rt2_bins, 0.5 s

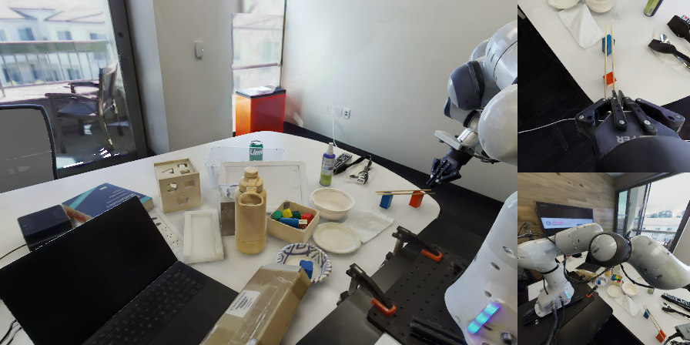R 302 -610 92, 29 38 -88, 80 -60 1, 10. Camera 29 524 632, 65 -59 -47, -66 -75 3

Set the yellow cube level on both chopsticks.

0 129 131 146 128 128 131 224
